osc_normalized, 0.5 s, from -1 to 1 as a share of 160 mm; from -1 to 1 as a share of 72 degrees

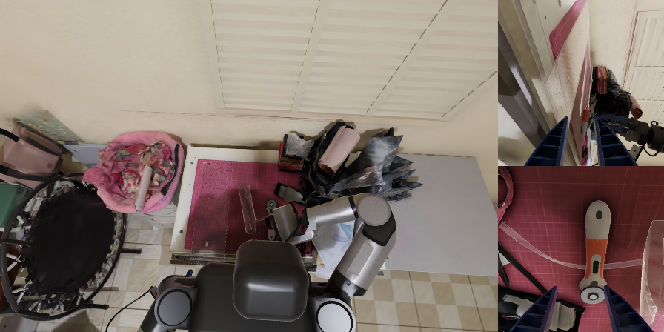R 295 -105 93, 23 -1 -97, -3 100 -1, 49. L 66 252 50, 94 -32 -14, 13 -4 99, 27. Camera 53 21 1173, 42 1 -91, 5 -100 1

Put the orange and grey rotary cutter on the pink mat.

[0.000, -0.007, 0.003, -0.003, 0.001, 0.000, 0.02, 0.000, 0.000, 0.000, 0.000, 0.000, 0.000, 0.45]
